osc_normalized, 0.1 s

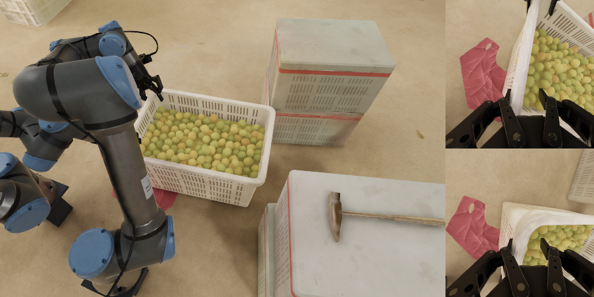R 542 92 280, -1 -47 -88, 52 -76 40, 57. L 334 12 284, 51 -10 -85, 52 -76 40, 56. Camera 42 -585 1073, 48 32 -82, 56 -83 0

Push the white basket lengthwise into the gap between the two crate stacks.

[0.000, 0.000, 0.000, 0.000, 0.000, 0.000, -0.29, 0.000, -0.003, 0.003, 0.000, 0.000, 0.000, -0.28]
